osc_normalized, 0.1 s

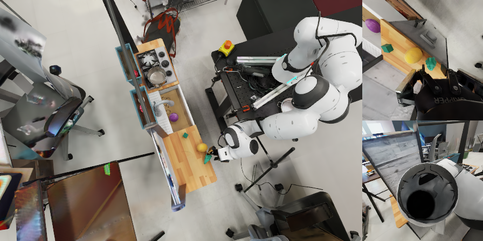R 537 355 55, 46 -2 -89, -58 75 -32, 57. Camera 733 306 1244, -6 -19 -98, -96 29 0

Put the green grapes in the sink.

[0.005, 0.001, -0.013, 0.005, 0.009, -0.003, -0.26]
